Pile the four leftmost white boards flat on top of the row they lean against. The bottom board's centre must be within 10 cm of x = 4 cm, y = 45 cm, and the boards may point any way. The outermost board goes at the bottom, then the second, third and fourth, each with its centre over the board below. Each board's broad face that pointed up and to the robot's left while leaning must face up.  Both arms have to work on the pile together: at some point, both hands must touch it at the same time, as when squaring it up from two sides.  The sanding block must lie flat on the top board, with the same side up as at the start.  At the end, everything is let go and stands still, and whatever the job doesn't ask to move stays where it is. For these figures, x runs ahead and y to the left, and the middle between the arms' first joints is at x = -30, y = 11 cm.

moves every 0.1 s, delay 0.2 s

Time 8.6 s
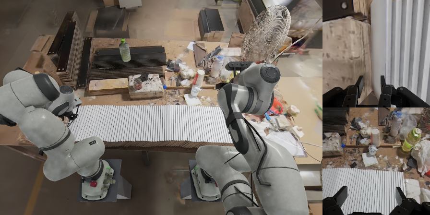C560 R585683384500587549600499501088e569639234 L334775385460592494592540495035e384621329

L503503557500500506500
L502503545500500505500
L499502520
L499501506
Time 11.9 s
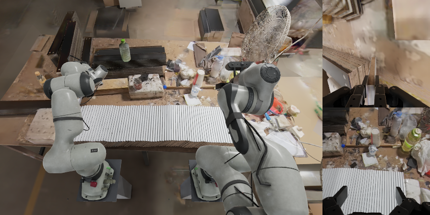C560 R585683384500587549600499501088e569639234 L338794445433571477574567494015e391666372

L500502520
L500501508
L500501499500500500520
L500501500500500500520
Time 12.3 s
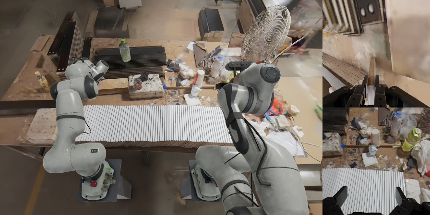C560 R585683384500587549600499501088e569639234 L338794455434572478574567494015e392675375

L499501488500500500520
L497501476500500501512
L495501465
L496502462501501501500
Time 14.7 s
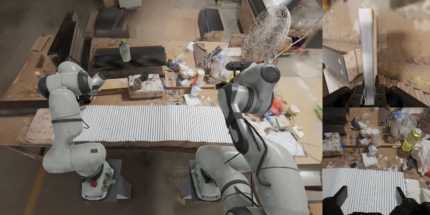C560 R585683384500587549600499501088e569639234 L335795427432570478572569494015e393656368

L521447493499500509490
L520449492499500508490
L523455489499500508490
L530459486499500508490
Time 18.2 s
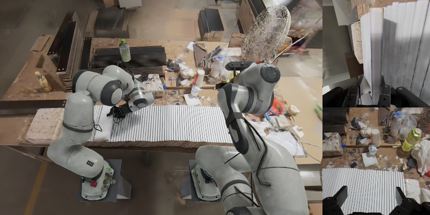C560 R585683384500587549600499501088e569639234 L408773389410539478541591493037e433644356

L517506500501500494500
L523505500501499492500
L525501500500499491500
L522501499500499492500
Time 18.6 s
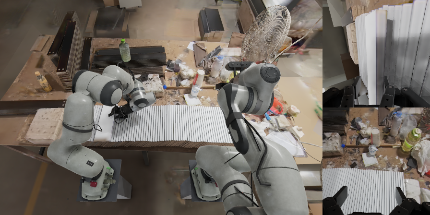C560 R585683384500587549600499501088e569639234 L412776389413544479547588493045e433643355

L516492497500499491500
L512484493500500489500
L502465490501499485500
L497455487501499483500
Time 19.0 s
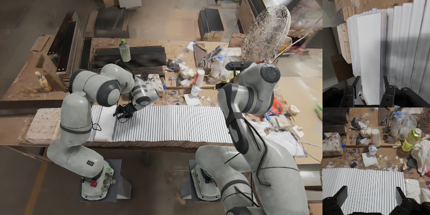C560 R585683384500587549600499501088e569639234 L420773389419554478557582492045e431638350

L483461486502500483460
L475474486502501485460
L457496486503500486460
L445504489504500487467
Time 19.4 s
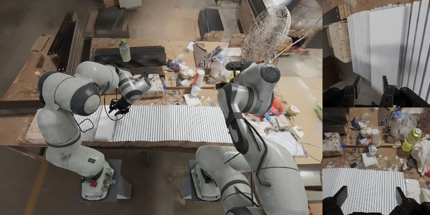C560 R585683384500587549600499501088e569639234 L416756385432570480573568493037e419620331

L436509490504501487477
L437508490505502488486
L439507492505502488500
L439508490505502488500
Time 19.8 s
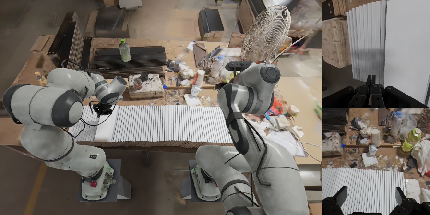C560 R585683384500587549600499501088e569639234 L392756380446582483584554495002e409613314

L439511485505501488500
L440512481505501489500
L446515473504502490500
L450517468504502491500
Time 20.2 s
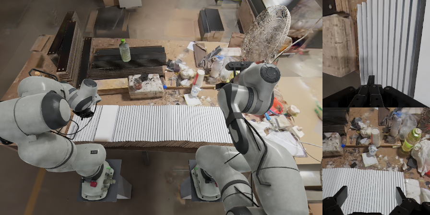C560 R585683384500587549600499501088e569639234 L366759375460591488592540496000e402612305

L459521458504501493500
L464523454503500494500
L474525449502500496500
L480526447502501497500
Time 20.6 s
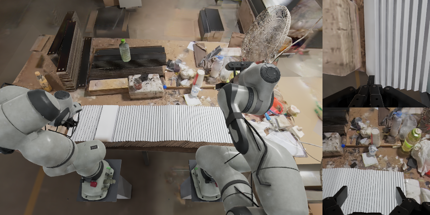C560 R585683384500587549600499501088e569639234 L345766359470595492596529495000e395612303

L489523454
L493518463
L496509485
L499504498
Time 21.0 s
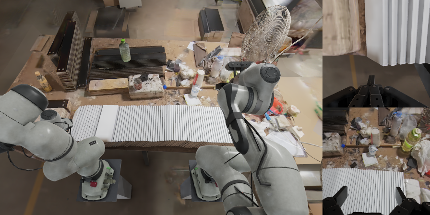C560 R585683384500587549600499501088e569639234 L338775338474596493597526495000e387614305

L500500504
hold
hold
hold
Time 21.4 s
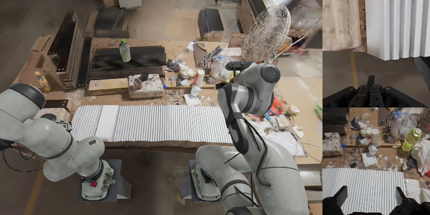C560 R585683384500587549600499501088e569639234 L337777336474596494596526494000e385615307

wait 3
L502509502500499500500
L503517503501498500500
L502525507
L499526510
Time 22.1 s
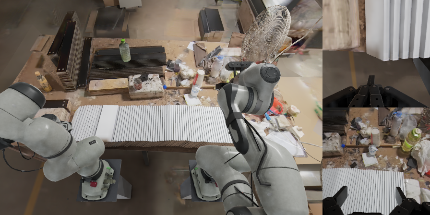C560 R585683384500587549600499501088e569639234 L338779336474596494597526496000e383616310

L498516513
L498506515
L497498514
L499499513
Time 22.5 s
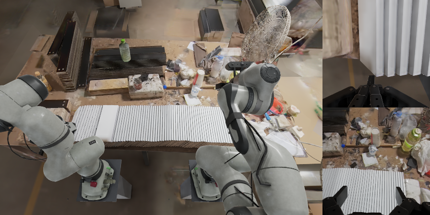C560 R585683384500587549600499501088e569639234 L338787340474596494597526497000e376622323

L500501515
L499501518
L498502518
L499502518
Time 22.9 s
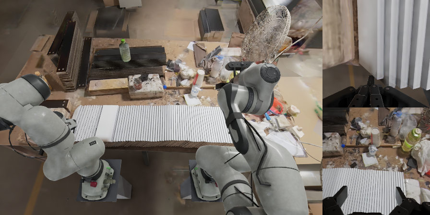C560 R585683384500587549600499501088e569639234 L338787346474596494597526497000e377622325

L497489510
L495476503
L493465501500500501536
L494466504499500501536
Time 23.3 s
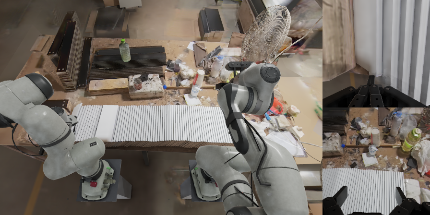C560 R585683384500587549600499501088e569639234 L337785352474596494597526497000e380621325

L498481527499500503533
L502494545499500505524
L503503561499501508515
L501504566499500508506
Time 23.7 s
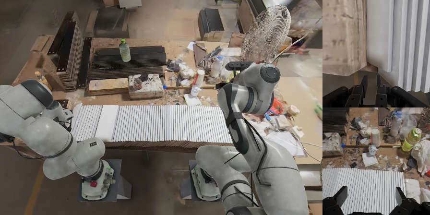C560 R585683384500587549600499501088e569639234 L335773358471596495596529497025e387616314

L500503567500500508500
L500503566499500508500
L500503566499500509500
L501503568500500508500
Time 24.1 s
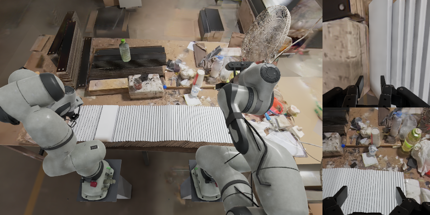C560 R585683384500587549600499501088e569639234 L337775385461592495592539495035e389620330

L501502556500500507500
L499502544500500506500
L499501521500499503500
L499500507
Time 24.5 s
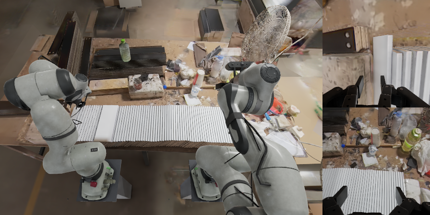C560 R585683384500587549600499501088e569639234 L339776410451587495587549495035e391628343

L498499498
hold
hold
hold
